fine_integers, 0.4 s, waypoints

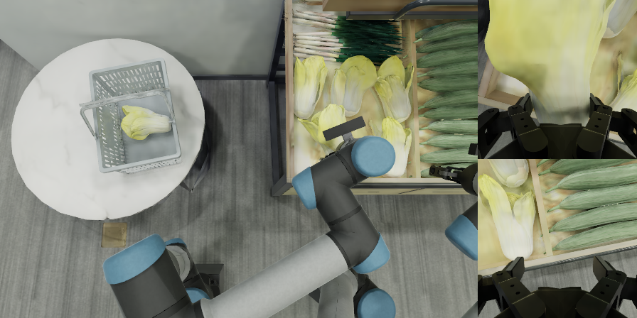R 379 -426 401, 33 -13 -94, -18 -98 7, 85. L 433 -146 378, 26 -12 -96, 33 -92 21, 65. Camera 220 139 1197, 23 0 -97, 1 -100 0
37883,-42649,40071,29860,-2545,5203,8497,43343,-14601,37765,28999,5430,3548,6509

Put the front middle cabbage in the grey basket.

39300,-40102,39469,29973,-2086,4893,8497,45750,-1019,37122,27921,11107,2933,2549
